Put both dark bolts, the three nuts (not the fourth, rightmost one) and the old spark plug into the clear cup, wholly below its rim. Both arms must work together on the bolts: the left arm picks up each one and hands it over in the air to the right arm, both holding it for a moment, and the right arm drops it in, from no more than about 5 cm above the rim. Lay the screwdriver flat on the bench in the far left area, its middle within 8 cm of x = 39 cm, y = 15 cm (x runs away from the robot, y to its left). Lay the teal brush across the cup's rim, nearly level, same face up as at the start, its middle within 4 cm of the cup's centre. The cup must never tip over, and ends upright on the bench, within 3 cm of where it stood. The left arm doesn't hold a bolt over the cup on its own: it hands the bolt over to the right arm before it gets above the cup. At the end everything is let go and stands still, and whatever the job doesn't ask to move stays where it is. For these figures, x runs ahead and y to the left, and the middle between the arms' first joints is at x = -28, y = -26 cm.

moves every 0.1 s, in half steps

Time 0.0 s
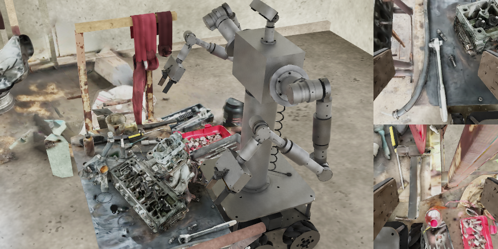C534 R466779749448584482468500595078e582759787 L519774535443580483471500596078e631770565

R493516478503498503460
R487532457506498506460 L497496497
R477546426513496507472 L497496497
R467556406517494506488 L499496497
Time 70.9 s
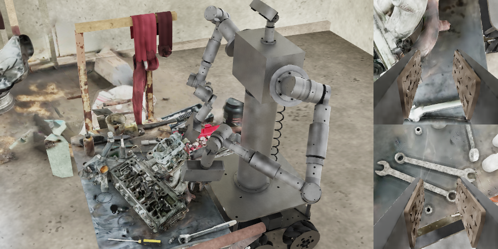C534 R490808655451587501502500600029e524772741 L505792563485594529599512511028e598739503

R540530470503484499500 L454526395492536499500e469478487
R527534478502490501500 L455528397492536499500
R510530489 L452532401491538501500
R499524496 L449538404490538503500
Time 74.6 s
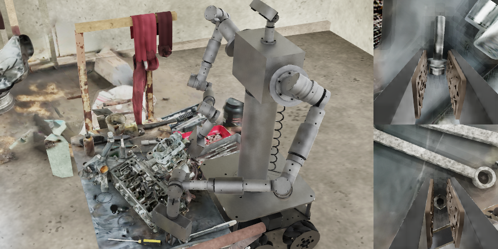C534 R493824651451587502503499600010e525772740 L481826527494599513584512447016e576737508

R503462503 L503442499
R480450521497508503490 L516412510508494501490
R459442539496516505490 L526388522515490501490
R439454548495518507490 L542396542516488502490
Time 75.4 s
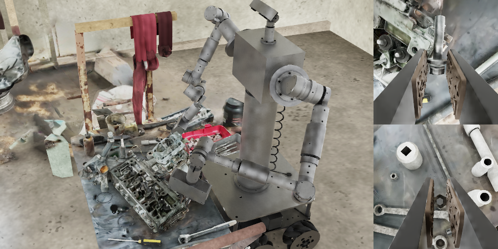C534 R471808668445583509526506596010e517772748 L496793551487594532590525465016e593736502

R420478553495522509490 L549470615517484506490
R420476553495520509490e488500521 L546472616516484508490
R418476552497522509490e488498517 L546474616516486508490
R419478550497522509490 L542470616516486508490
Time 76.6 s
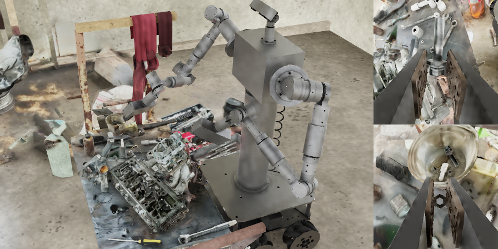C534 R418795702440573534566521572010e502767755 L505778629450573546585551511016e602765537

R420500553499522510490 L458500625512488515490
R433514546499516508490 L460522613513490511490
R444526540500514506491 L459540604514492509490
R459530532501510504491 L461548575514496507490
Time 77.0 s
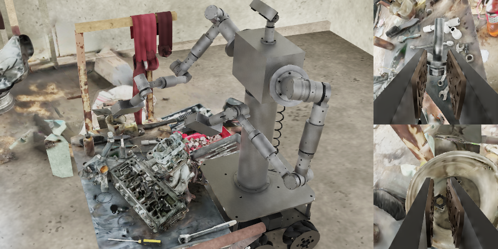C534 R405799712441569541573526563010e497765756 L495783652441564550580556522016e600771554

R470532525 L461548550515500505490
R481528517 L469538529512500502490
R488524511 L476528519508500501490
R494512504 L488514509
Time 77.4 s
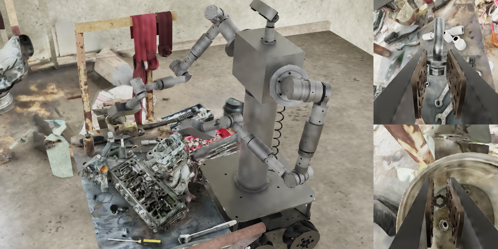C534 R400804714441569541574526562010e497765757 L489791658440559554578556526016e601772557

L497504501
hold
hold
hold
R501500498500502500519
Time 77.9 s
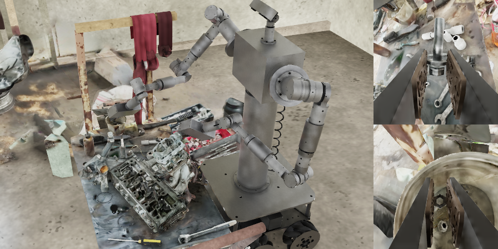C534 R400804715441569542574526562015e497765757 L489791658440559554578556526016e601772557

R503500499500502500519
R512478489500498500508
R521458482503496499500
R545454467506476494500
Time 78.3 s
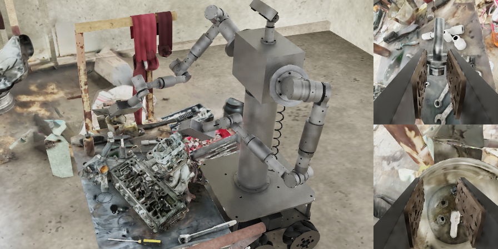C534 R404798712440569540571524566029e497765758 L489791658440559554578556526016e601772557

R567456454512456491500
R576470459516442491500
R578478466519434490500
R579484473520434492500
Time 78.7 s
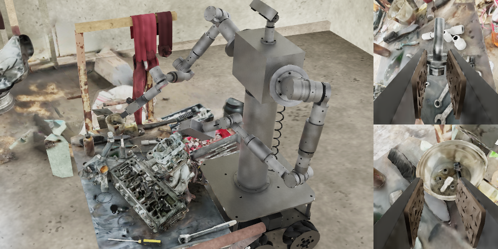C534 R420791702431570519535510593029e502767770 L489791658440559554578556526016e601772557

R579484473520432492500
R577486474523430495500e519496579
R579486473522430499500e517490578
R579490475520430503500
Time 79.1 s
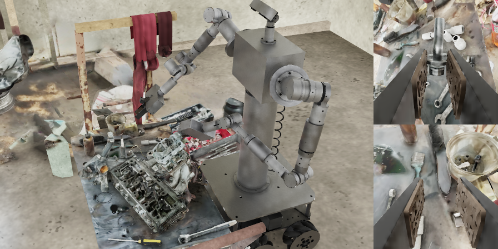C534 R438787695430570491481493598029e504765787 L489791658440559554578556526016e601772557

R577488474521430505500
R576486476522432510500
R577486474519430511500
R579486475519430513500e484452575
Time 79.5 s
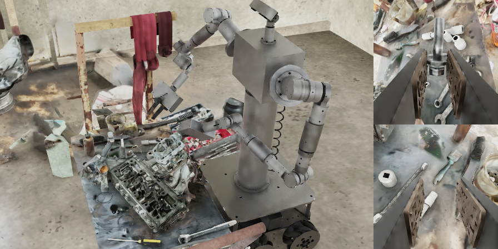C534 R455784688436568465434475571029e500756804 L489791658440559554578556526016e601772557

R576484476516430516500e482448568
R577484474512430519500
R576486476512432521500
R577484474507432522500
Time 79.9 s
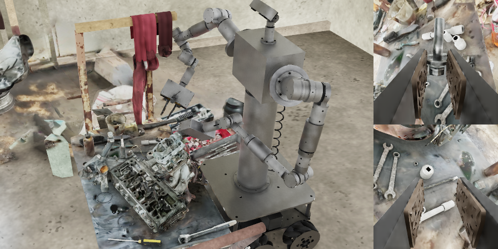C534 R474781682453564440412459525029e494742817 L489791658440559554578556526016e601772557

R577482474505432521500
R569486473502436520500
R564488469499438521500e460436518
R546500465498452516500e466468494
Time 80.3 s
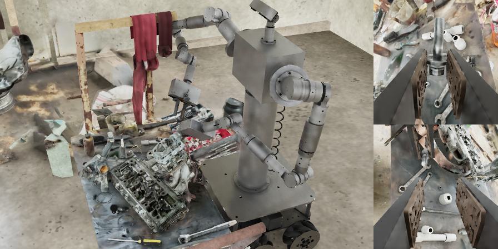C534 R490778676477559423419445482029e485728823 L489791658440559554578556526016e601772557

R531510460497466509500
R513514464498482506500
R500516470
R498510482
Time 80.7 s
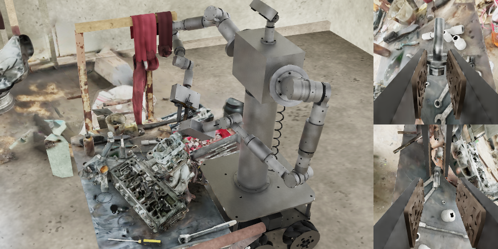C534 R493781669484558420423442473029e480728818 L489791658440559554578556526016e601772557

R498502493
hold
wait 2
R493512489
R492524480
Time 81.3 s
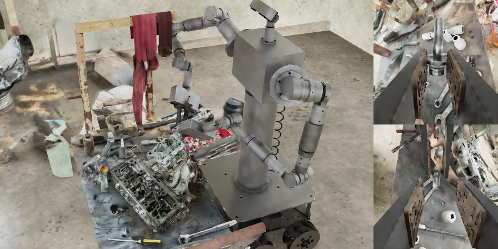C534 R492783667484558420423442473029e480730816 L489791658440559554578556526016e601772557

R494524475
R495520473
R497514480
R497510484
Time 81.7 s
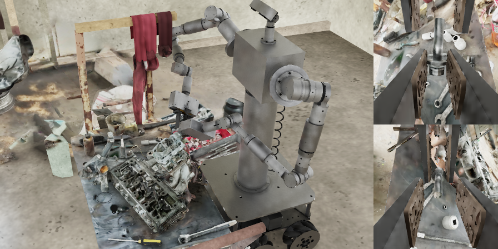C534 R491787663484558420423442473029e480734812 L489791658440559554578556526016e601772557

R499504491
hold
hold
hold
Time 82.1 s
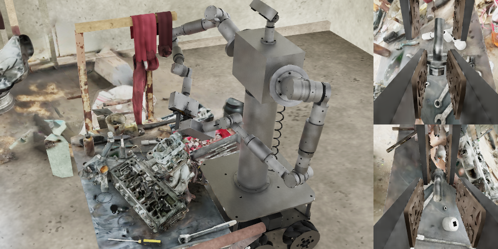C534 R491787662484558420423442473029e480735811 L489791658440559554578556526016e601772557

R498500499502500501471
R500500500500500500471
R500500500500500500491
R498500499502500501494
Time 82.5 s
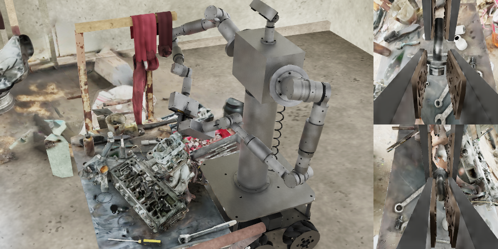C534 R491787662484558420423442473007e479735811 L489791658440559554578556527016e601772557

R500500500500500500494
R500502500500500500494
hold
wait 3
R499500502 L502498501499500502517
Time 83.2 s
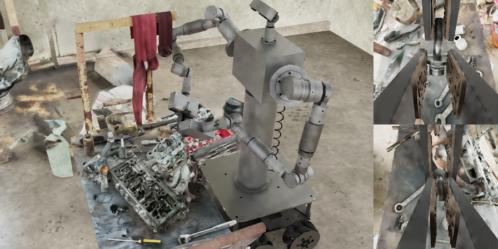C534 R491787662484558420423442473006e479735812 L489791658440559554578556526021e601772557

R501498503 L503498499499500502517
R502484524500502500495 L510492491501498498507
R504470544500504500500 L516484484
R469478557501532492500 L531472477
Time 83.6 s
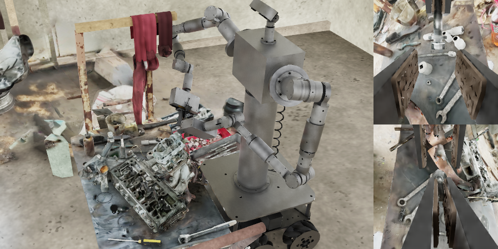C534 R490783668480558421421443477004e482734815 L492788656440559554578557526033e603771555

R438486563503558486497 L543466468
R428500555502568484497 L542468466
R421508544498572482497 L539472467
R418512539498574482497e586594454 L530478470
